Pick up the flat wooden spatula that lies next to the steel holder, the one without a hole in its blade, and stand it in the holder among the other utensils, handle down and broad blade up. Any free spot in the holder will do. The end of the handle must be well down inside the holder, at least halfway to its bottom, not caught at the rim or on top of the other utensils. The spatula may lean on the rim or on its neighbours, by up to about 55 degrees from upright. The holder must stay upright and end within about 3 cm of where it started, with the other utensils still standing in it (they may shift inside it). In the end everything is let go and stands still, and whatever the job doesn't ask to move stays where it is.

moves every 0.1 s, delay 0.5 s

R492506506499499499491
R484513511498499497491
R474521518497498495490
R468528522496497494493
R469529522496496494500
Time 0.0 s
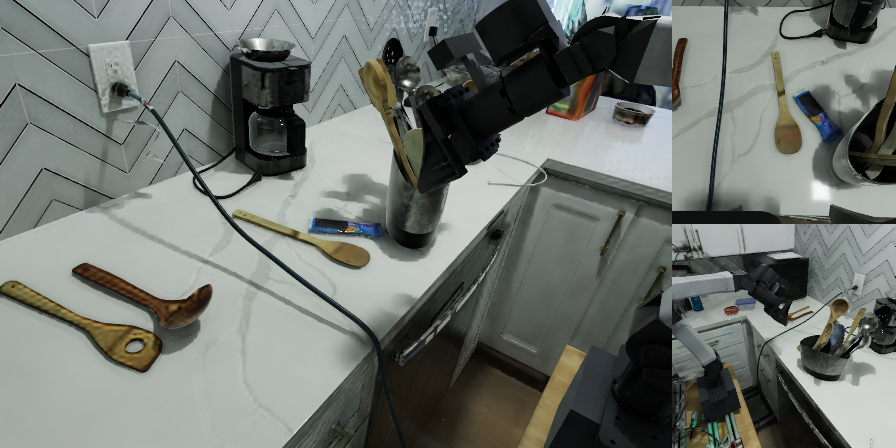C533 R538569390442569542559501580075

R469527521497496494495
R468525521497495495490
R468525521497495496500
R468529520497495495493
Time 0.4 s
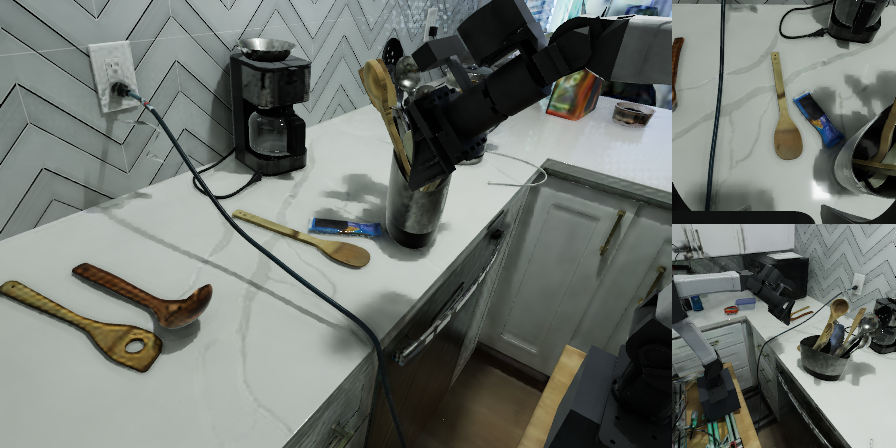C533 R532573395444572541559501580053

R469532520496495495491
R470532519496495495500
R471533518496495494500
R471534518495495494500
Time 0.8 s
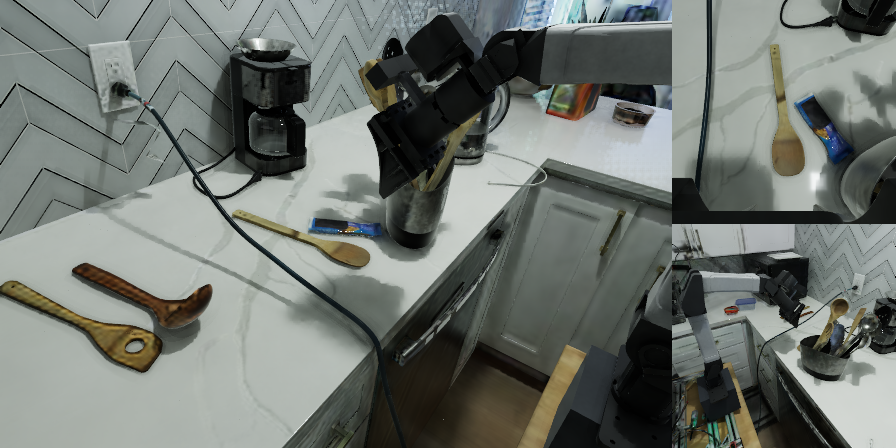C533 R522580402448577537558500582049

R473534517495495494500
R477539514494495492500
R481542511493495491500
R485543508492495490500
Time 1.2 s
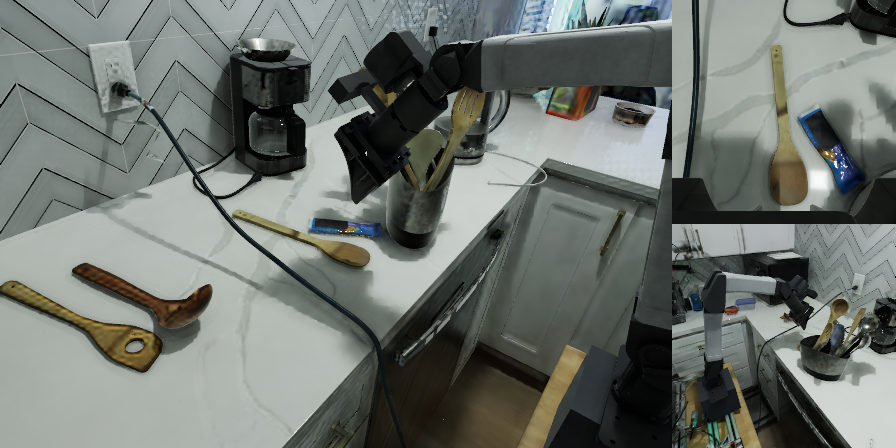C533 R513588409450580534556499583039

R493537502492495490500
R500536498492496490500
R503535495492496490500
R503535496492496491500
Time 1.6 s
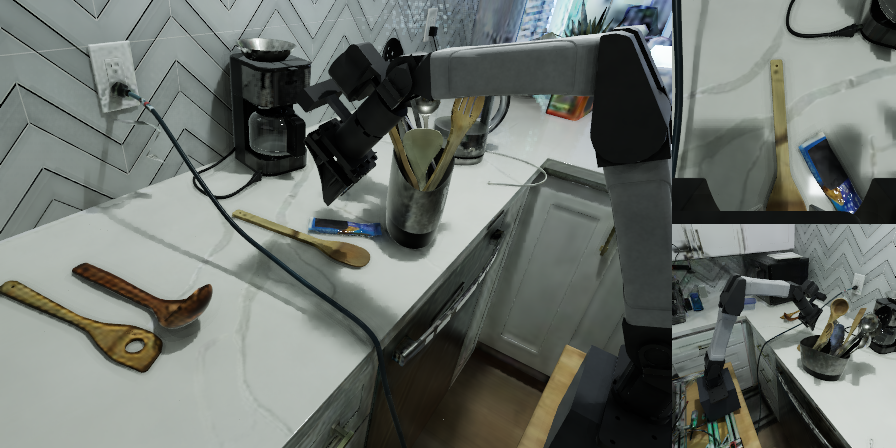C533 R501594417450580533553499585039

R503536495492496491500
R505534494493497491500
R506531493493497492500
R506529494493497492500
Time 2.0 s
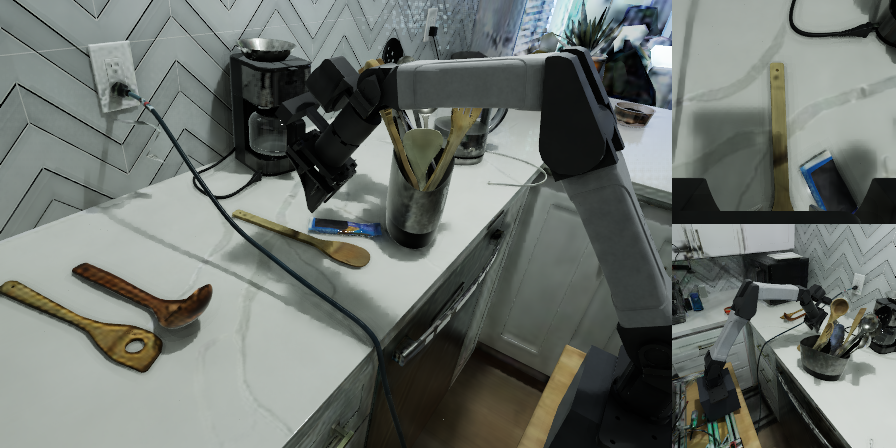C533 R496600420452583530552498586039

R505528494494497493500
R505529494494497493500
R507529493493497492500
R507526493494497493500
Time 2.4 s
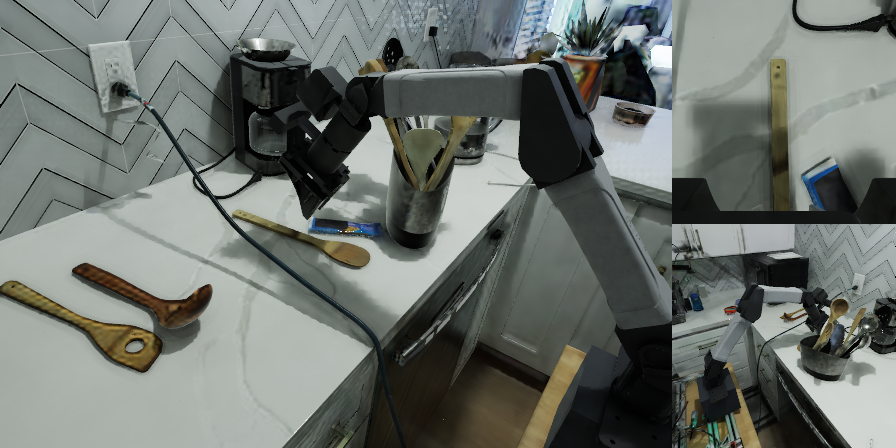C533 R495605421454584528550499586039

R508523492494498493500
R509522491494498494500
R509521491494498494500
R509521491494498494500
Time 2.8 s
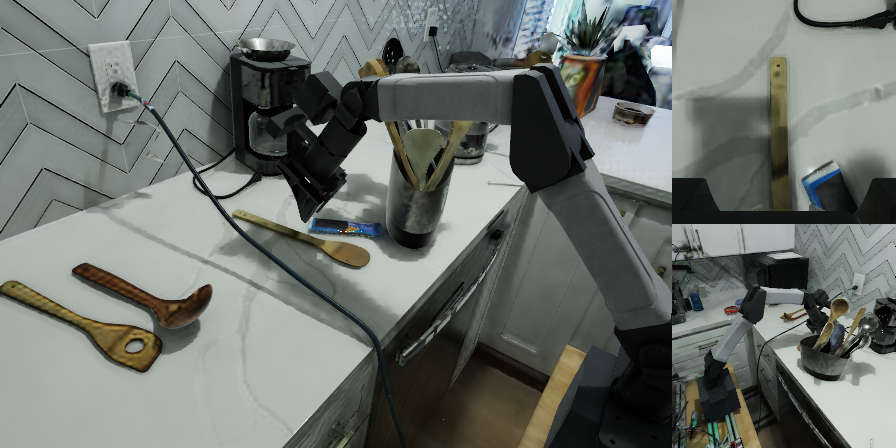C533 R494607422455585527550498587039

R509520492494498494500
R507516494496499495500
R504507497498499498500
hold
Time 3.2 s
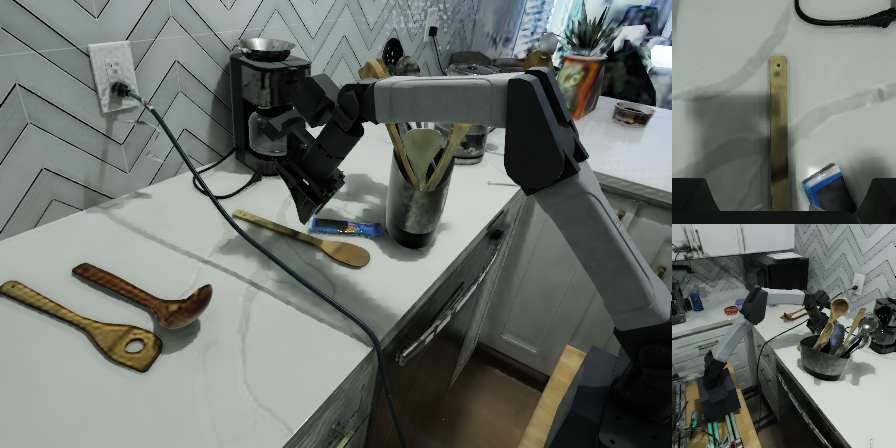C533 R494608422455585527549499587039

R499496502
R499496502
R499496502
R499496502
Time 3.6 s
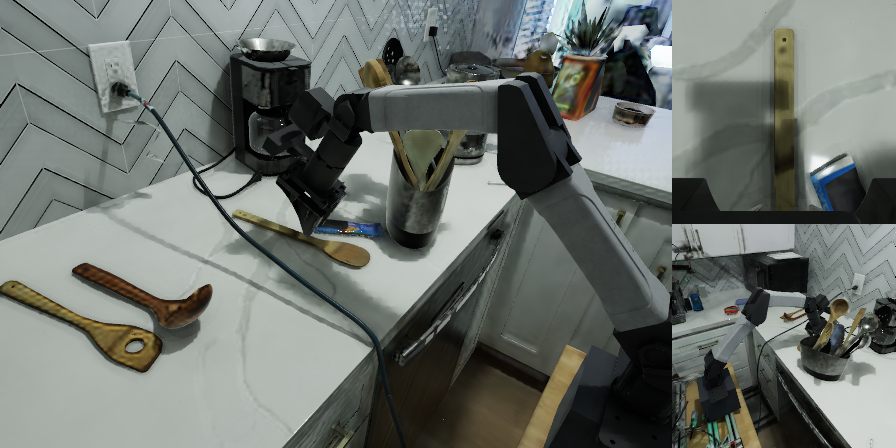C533 R496614420460589521548500588039

R499496502
R499496502
R499496502
R499496502
R499496502
R498495502
R498494502
R498494501
R498494501
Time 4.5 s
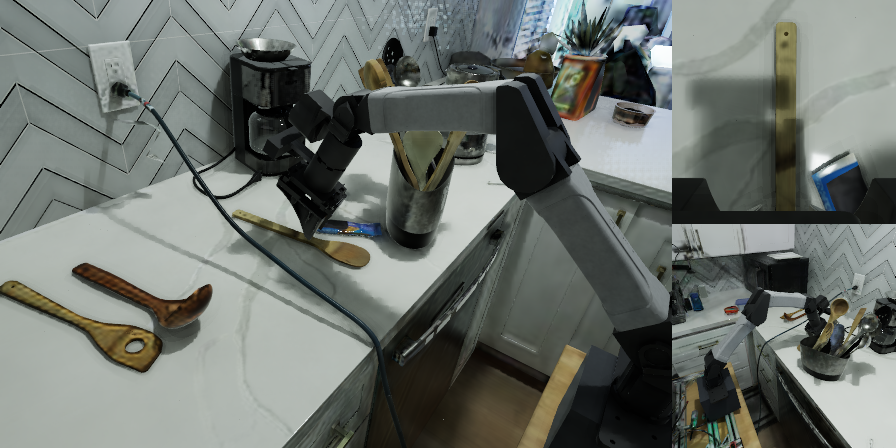C533 R496615420460590521547501588039

R499494501
R500496500
R500498500
hold
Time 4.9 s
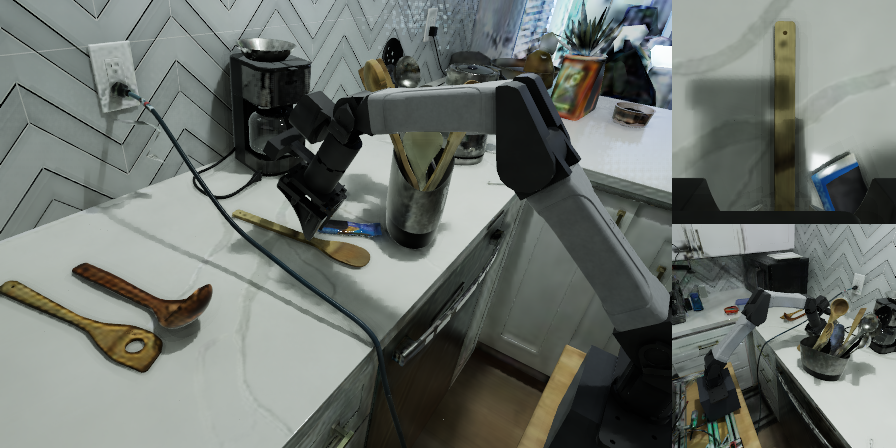C533 R496615420460589521548501588039

hold
hold
hold
R500505499
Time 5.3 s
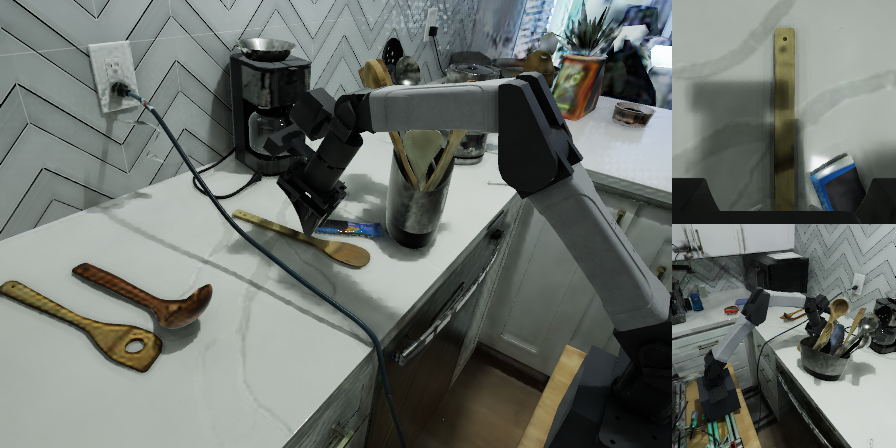C533 R496613420459589522548500588039

R500507499
R500510499
R500511500499500499500
R499511500
R499512500
R499515500
R500518500
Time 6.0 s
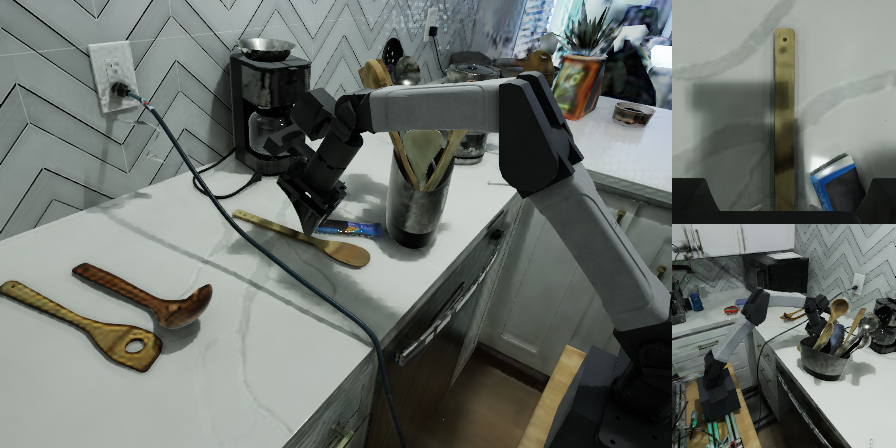C533 R496614420459589522548501588039

R500518500
R500519500
R500520500
R500521499
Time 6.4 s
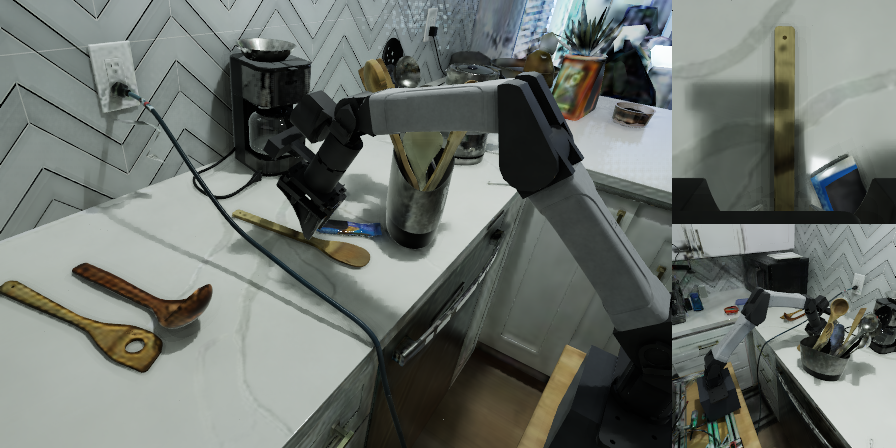C533 R496615420459589522548500588039

R500521500
R500523500
R501524499
R501525499
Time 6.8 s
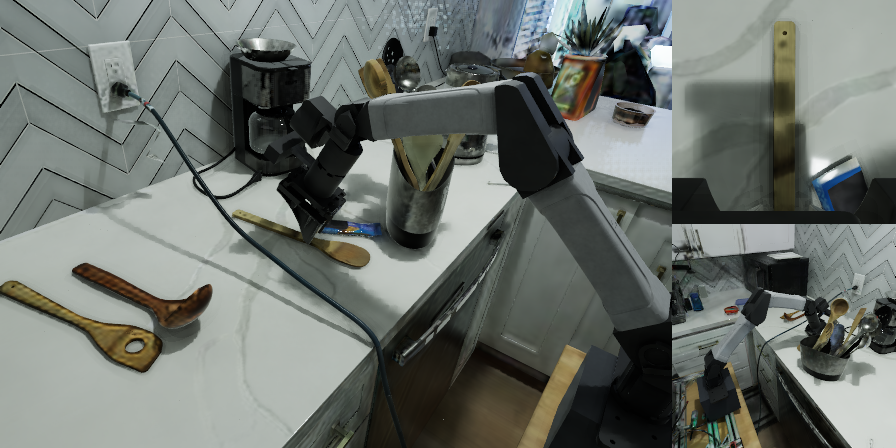C533 R496618420459588522548500588039

R501526499
R500500500500500500500
hold
hold
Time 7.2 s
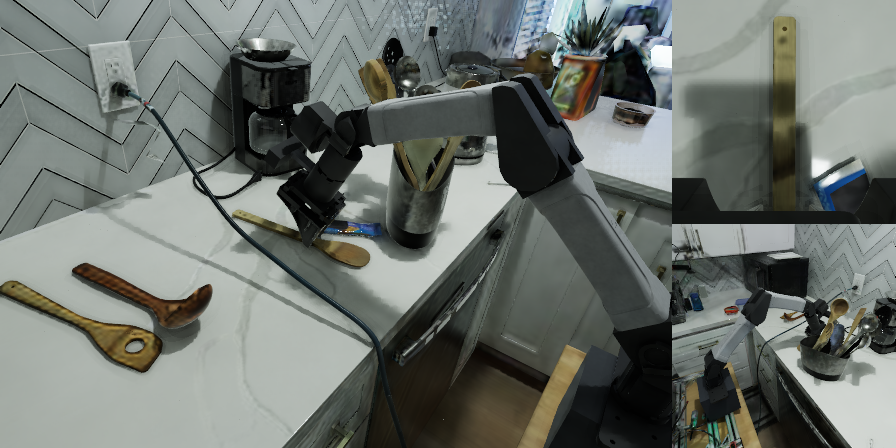C533 R496619420458588522548500588039

hold
R500501500500500500461
R500501500500500500461
R500501500500500500475
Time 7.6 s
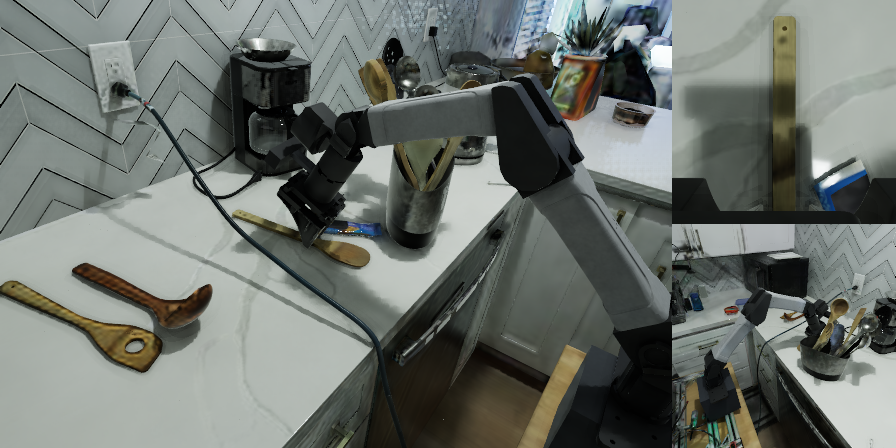C533 R495619420458588522547501588039

R500501500500500500484
R500501500500500500484
R500501500500500500484
R501490499501499499490
R502479498502498497490
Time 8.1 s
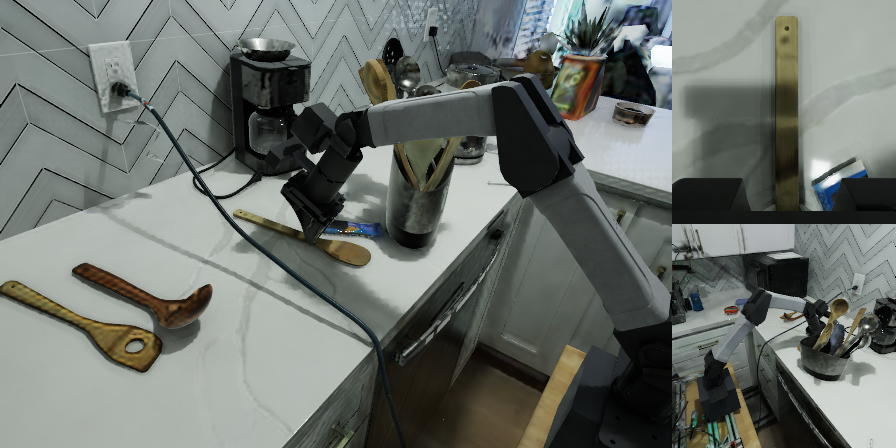C533 R495619420458588522547501588018

R505462495506496493490
R508445491510494490490
R516435488514492486490
R522431481516489482490
R529435479517488478490
R535442482518487476490
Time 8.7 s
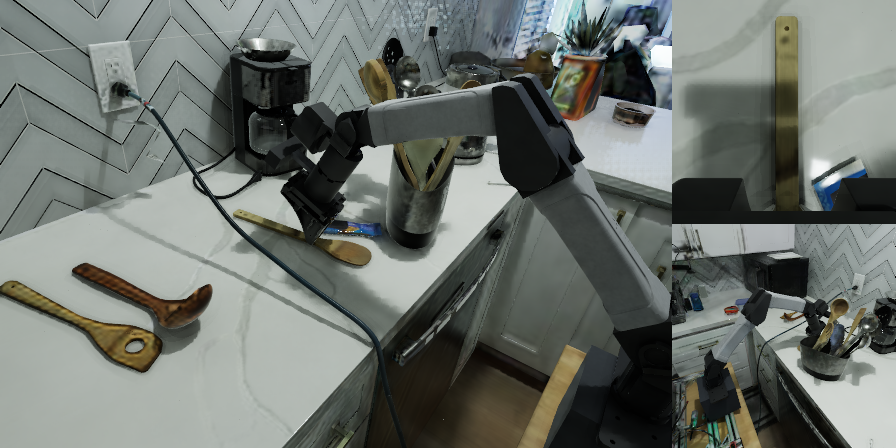C533 R496617420459588522547500588018

R542450487518488474490
R546453490518488473490
R546452494518487474490
R544450496518486475490
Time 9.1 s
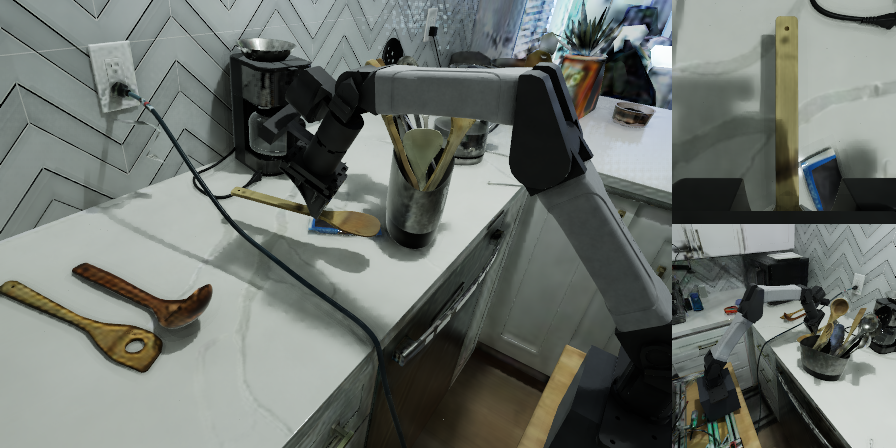C533 R498598418465588532537482591018

R543449498518486475490
R544452499518486474490
R545456500517486472490
R545459500516485471490
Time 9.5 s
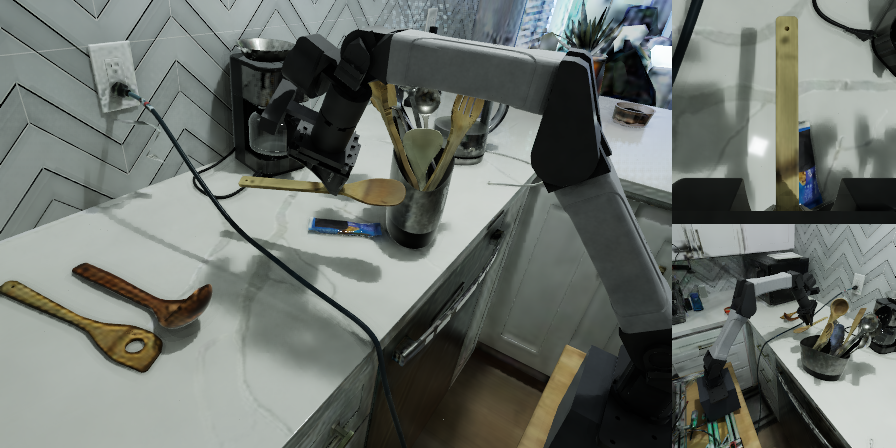C533 R507585414478588543520461590018

R543458501516485471490
R541457502516485471490
R539455502515486471490
R538455502515486471490
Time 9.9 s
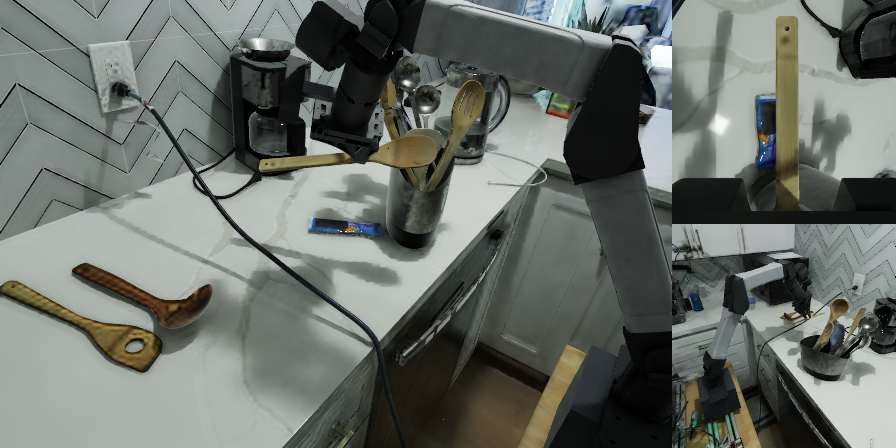C533 R517570414486582556500444583018

R537457502514486470490
R536458501514487468490
R533459501513487468490
R530461501512488467490
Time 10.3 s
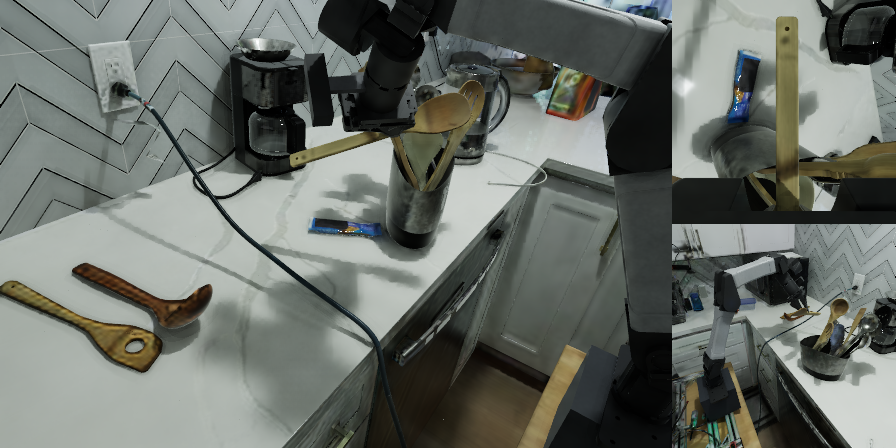C533 R528557415495575566476435572018

R528465500511489466490
R526467500510490466490
R523473500509491465490
R520476500508492464490
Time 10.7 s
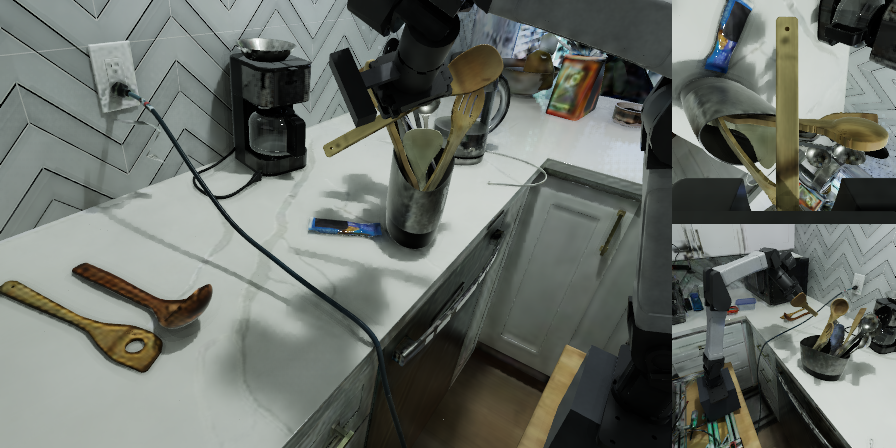C533 R539545417501565576453434559018

R515483501507493464490
R512488502506494464490
R508495503505495467490
R505498503505496471490
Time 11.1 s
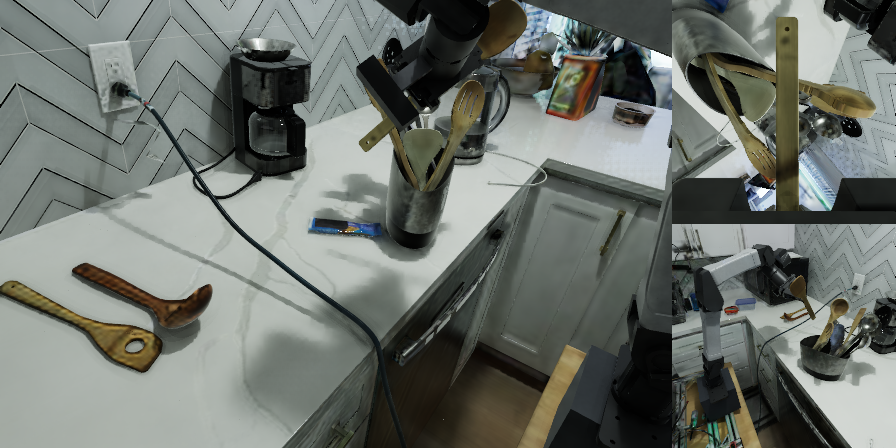C533 R546535417509556582432443546018

R502498503505496475490
R499495502505498484490
R498492501505499491490
R498491500505500496490
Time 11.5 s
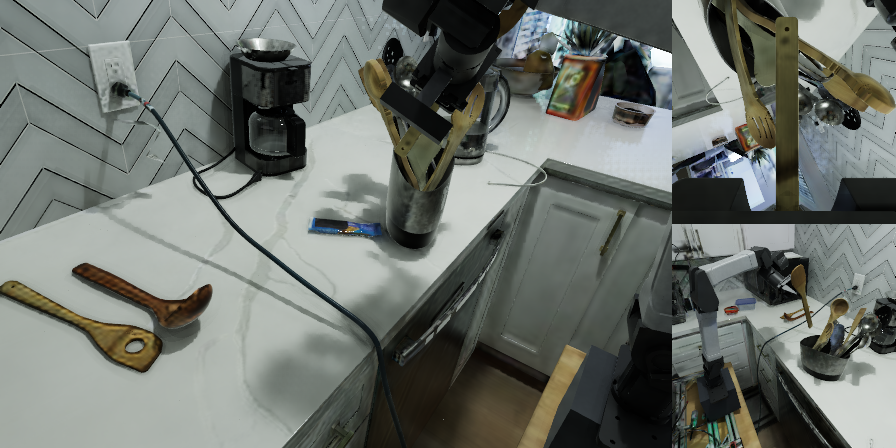C533 R550533418520548585414466539018

R498493500504500497490
R499494500503500497490
R499495500503500497490
R499496500502500498490
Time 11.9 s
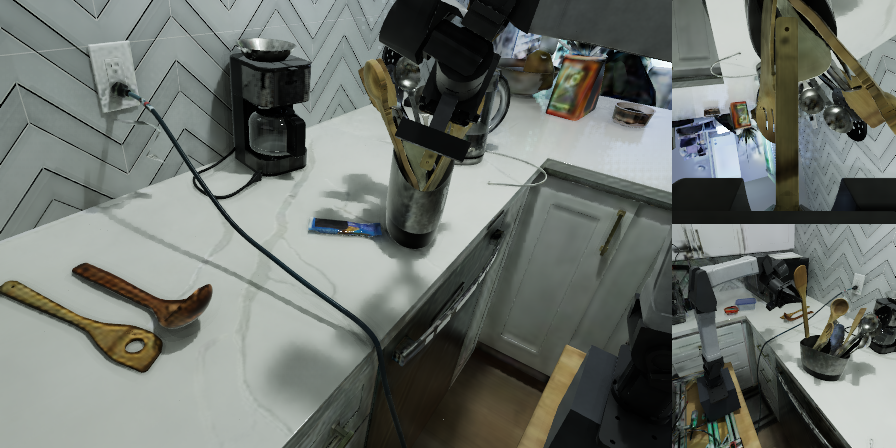C533 R551534419525543587408482535018

R499497500
hold
hold
hold
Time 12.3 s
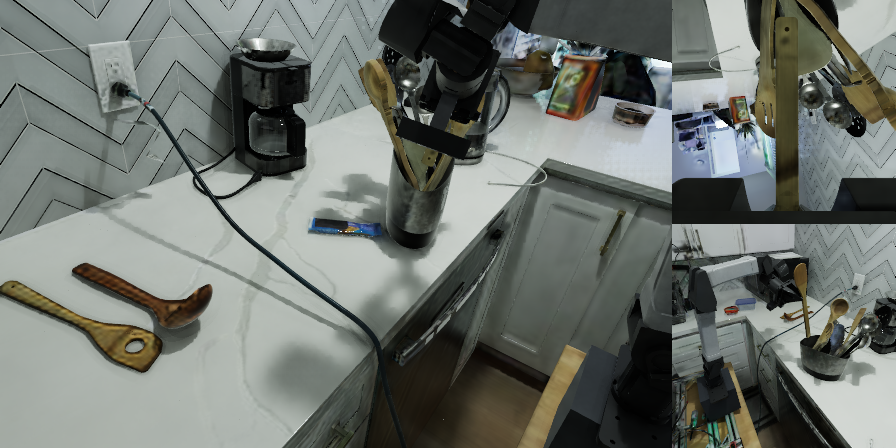C533 R551533419526541588408483535018

hold
R497509500
R495517500498500499490
R493532502496501498490
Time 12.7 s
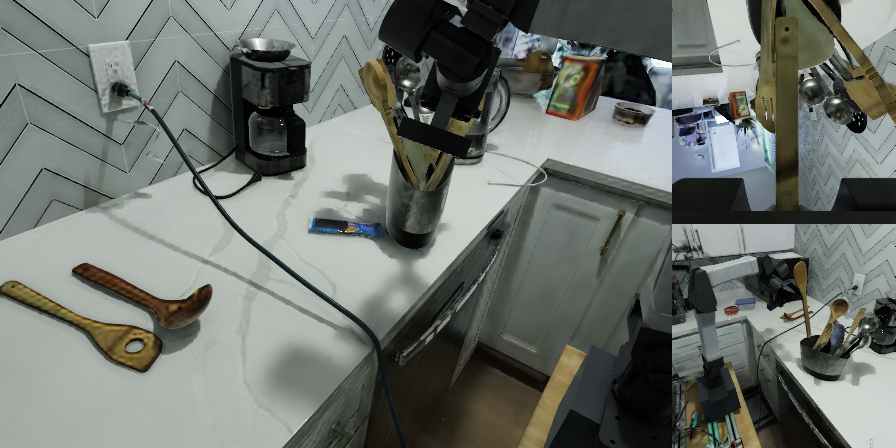C533 R551532419527539588408483535018

R492542503495501498490
R491541504495501498490
R490547506494501499490
R489551508494502500490
R491547507494502501490
R490549508494502501490
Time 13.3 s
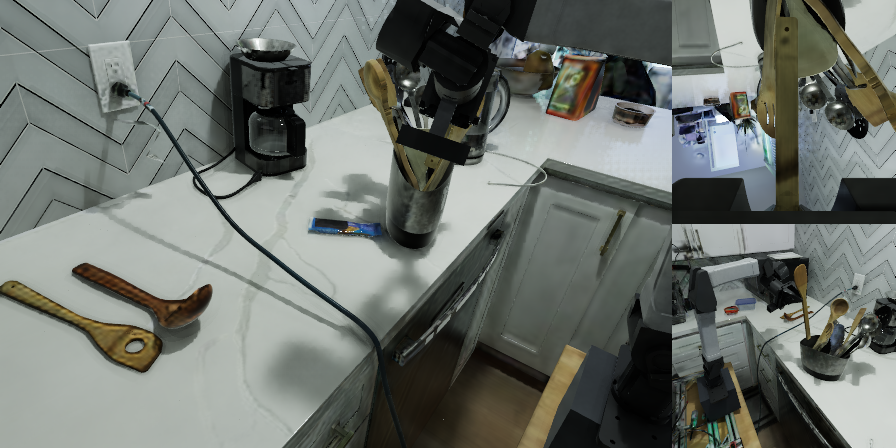C533 R551537419528540587408487536018

R491547507494502502490
R493547507494502502490
R495538506495502502490
R497535506495502502490
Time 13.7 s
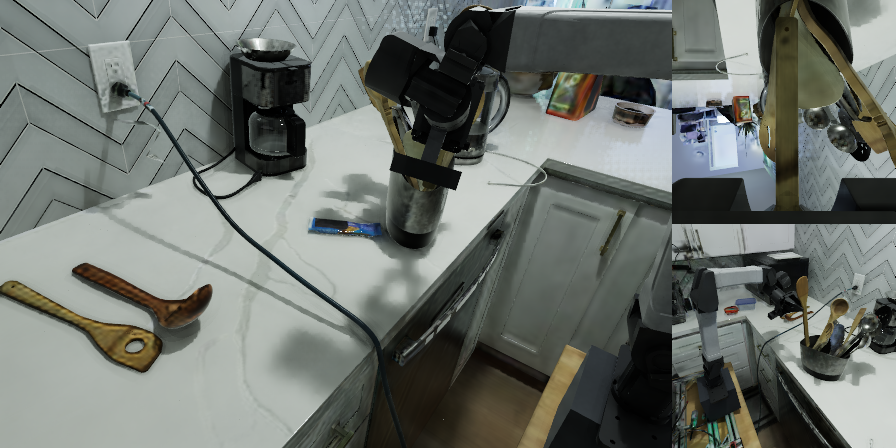C533 R549547420530541586407492536018

R498531506496503502490
R499532506496503502490
R499533505495503501490
R500531504495502501490
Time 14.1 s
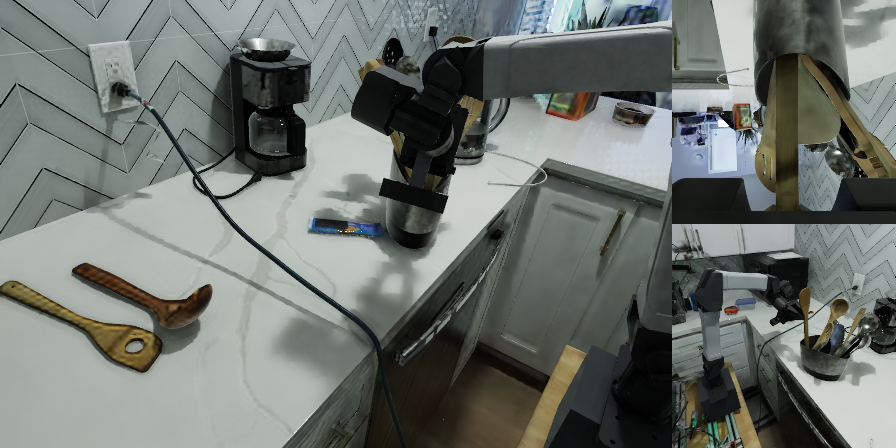C533 R547557421531543585407495537018

R500528504495502501490
R500527504495502501490
R500527504495502501490
R501527504495502501490
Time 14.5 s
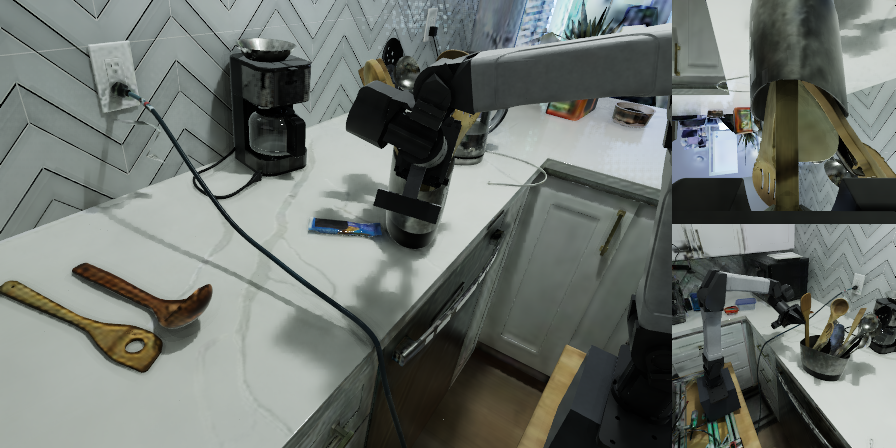C533 R546561422532543584407495538018

R501525504496502501490
R501522503496502501490
R501520503496502501490
R501519503496502501490
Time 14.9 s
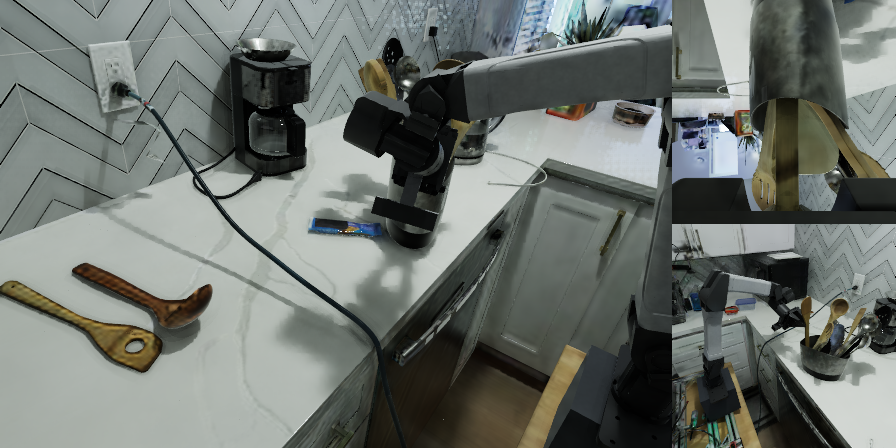C533 R546564422532544584408495538018

R501519503496502501490
R501519503496502501490
R502517502496502500490
R502511501
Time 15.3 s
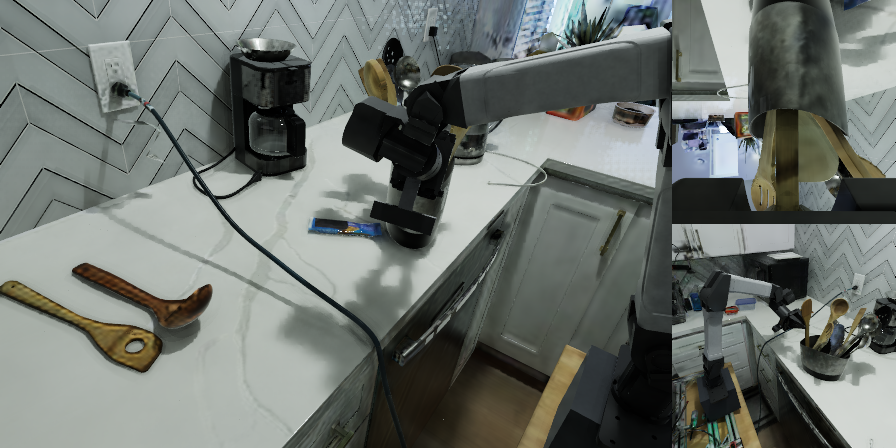C533 R546565422532544584408495538018

R501504500
hold
hold
R501499500500500499533
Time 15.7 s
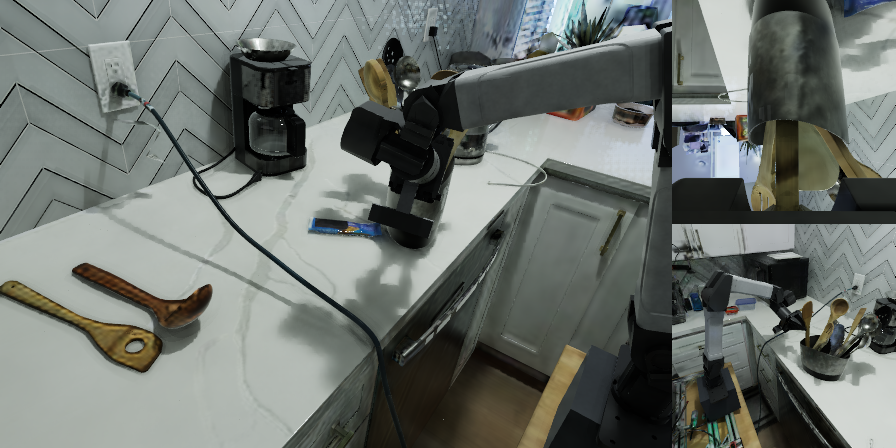C533 R546569423533547582408496539018

R501499500500500499533
R501499500500500499530
R501499500500500499509
hold
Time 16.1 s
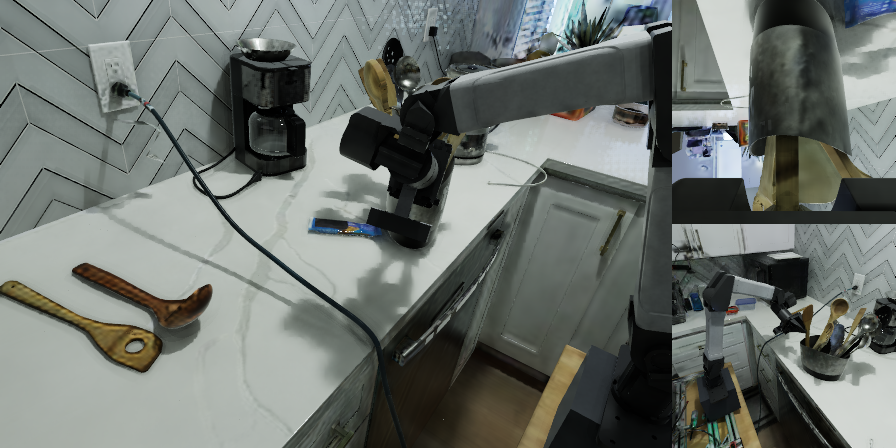C533 R546570423533548581409495540018

hold
hold
hold
R496498489500497499500
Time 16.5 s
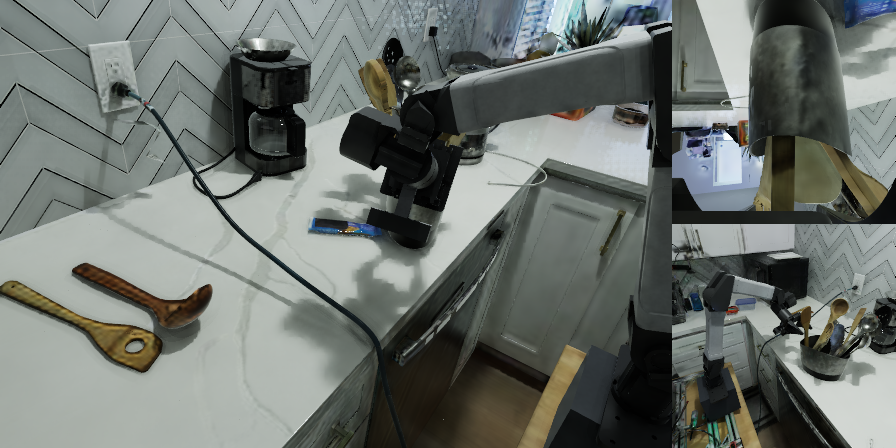C533 R546570423533548581409495540050

R492498478500495499500
R487493466500492499500
R485487460501490500500
R487481462501490502500
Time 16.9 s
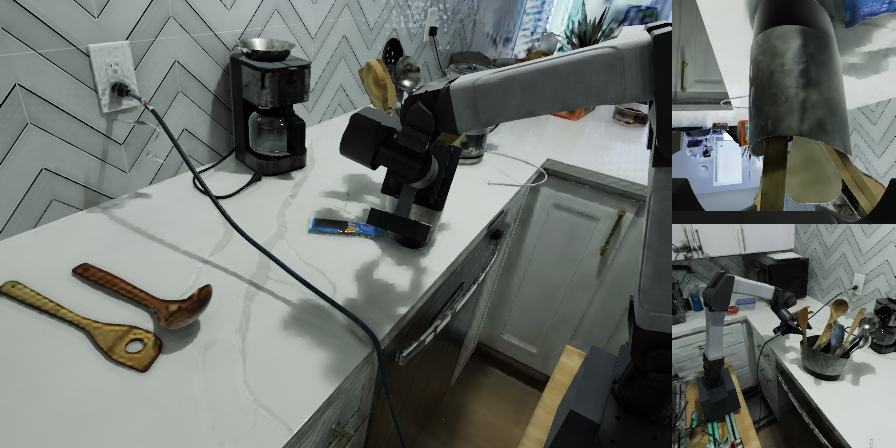C533 R546570423533548581409495540050

R496481475502494503500
R497470475502495503500
R494461469502493502500
R494464474502494502500
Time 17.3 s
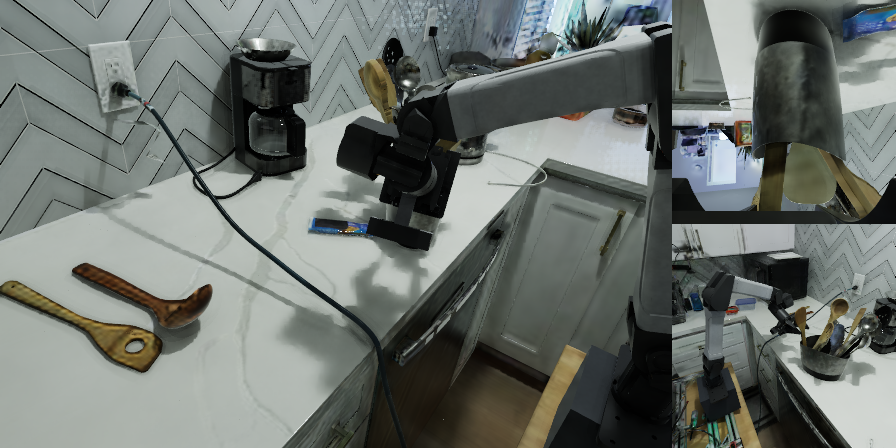C533 R542572416529548583406498534050

R496467481502495505500
R503476493502499505500
R505482498502500504500
R502484499502500504500
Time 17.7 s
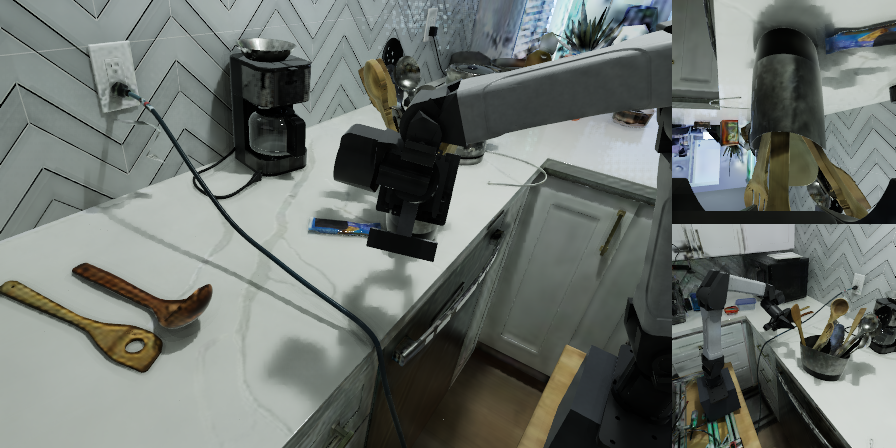C533 R540568408524549584404500528050

R502484499502500505500
R501485499502500505500
R501488499502500504500
R500493499
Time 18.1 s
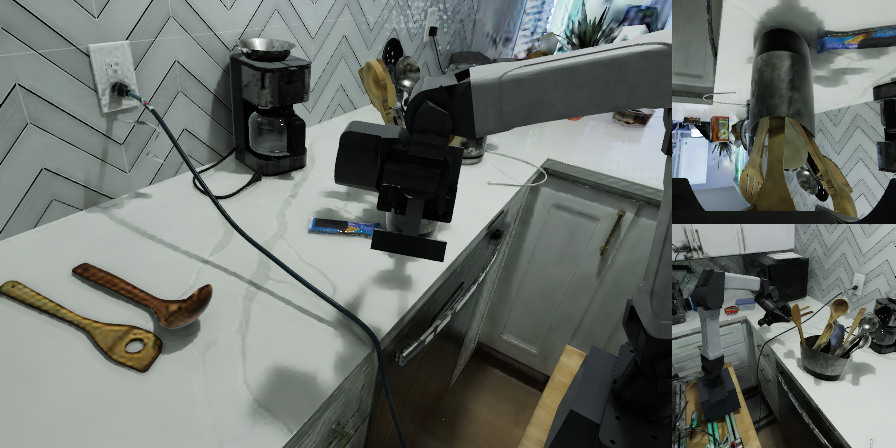C533 R538564404520549585403500523050

hold
hold
hold
hold
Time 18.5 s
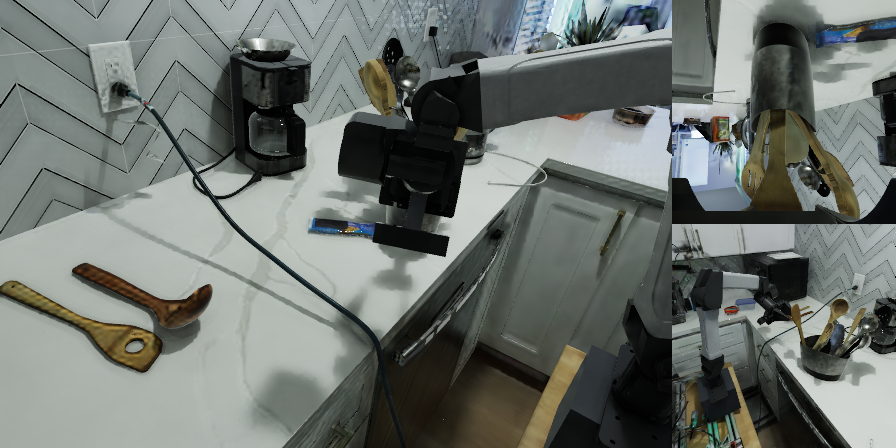C533 R538561403518548586403496523050

hold
hold
hold
hold
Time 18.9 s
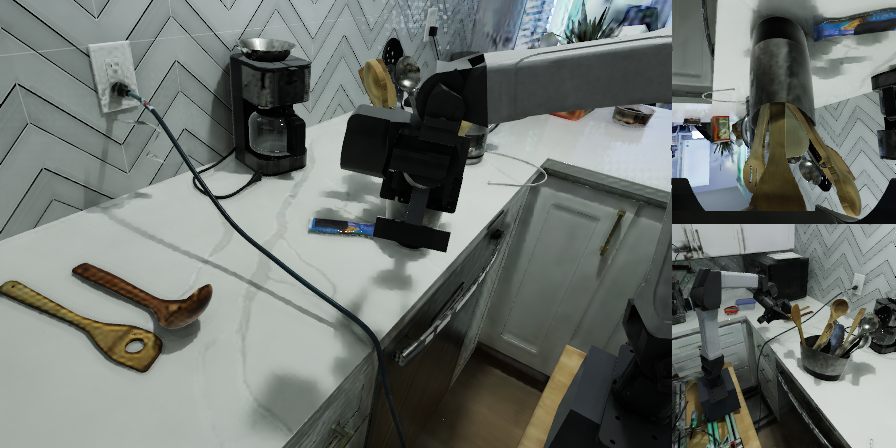C533 R538560403518548586403495523050

hold
hold
hold
hold
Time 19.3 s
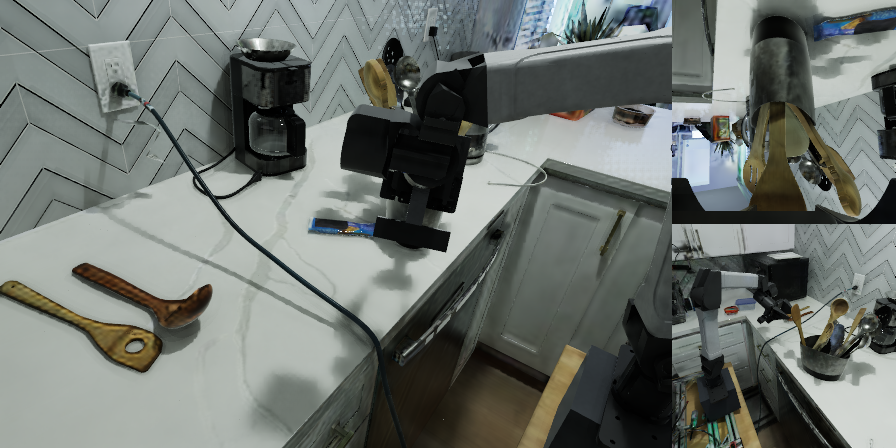C533 R538560404518548586403495523050

hold
hold
hold
hold
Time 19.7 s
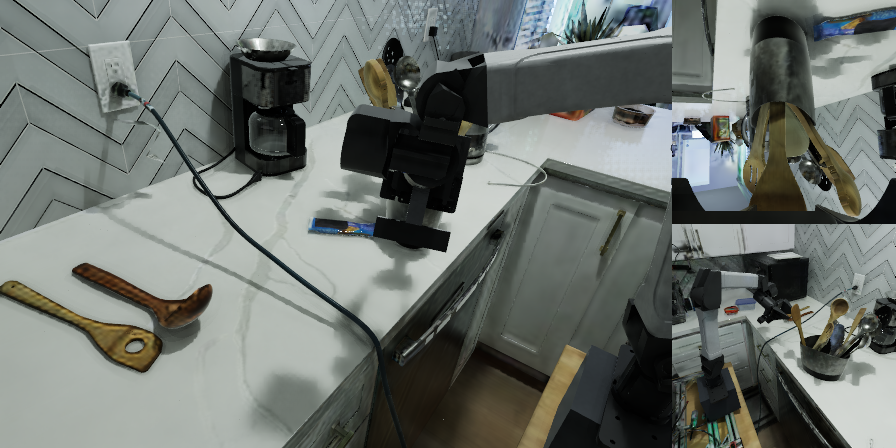C533 R538560404518548586403495523050

hold
hold
hold
hold
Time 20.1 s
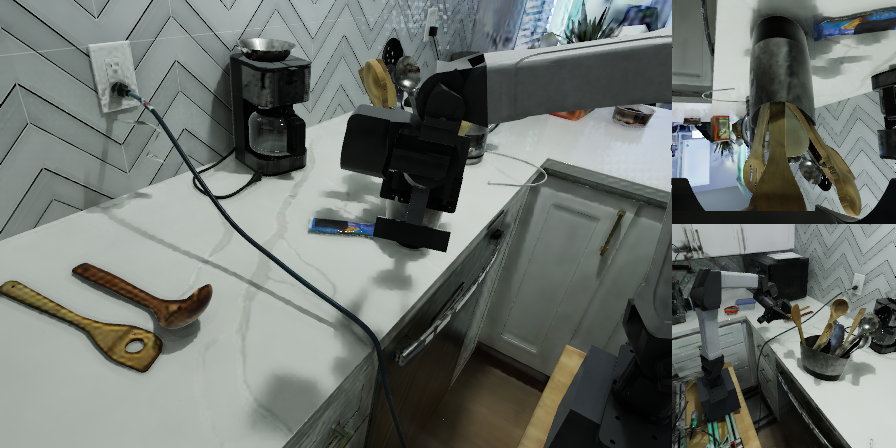C533 R538560404518548586403495523050

done
